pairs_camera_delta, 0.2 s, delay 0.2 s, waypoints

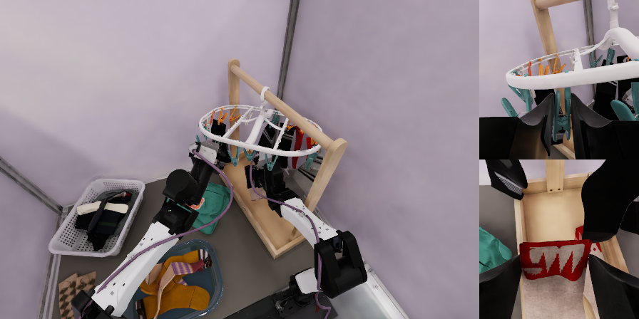R 68 60 902, -32 -43 85, 94 -26 22, 71. L -73 -47 654, 32 -87 37, 94 34 -4, 17. Camera 916, 0 -68 -73

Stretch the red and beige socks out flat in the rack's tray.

R: position x=+2 y=+18 z=+1 rotation rx=-3.9 ry=+1.3 rz=+0.2 grip=-5 | L: position x=-1 y=+0 z=+1 rotation rx=-0.1 ry=-0.3 rz=-0.4 grip=-5
